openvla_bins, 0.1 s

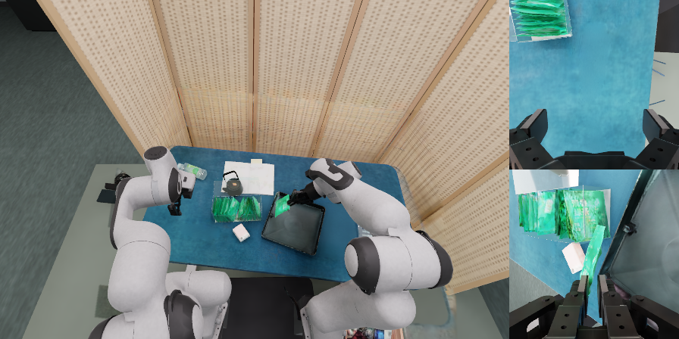R 169 150 1145, -67 47 58, 74 36 57, 9. L -298 140 1030, 1 59 81, -8 81 -58, 85. Camera 1233, 2 -57 -82

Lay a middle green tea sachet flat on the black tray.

138 138 140 128 122 133 0 128 128 128 128 128 128 255
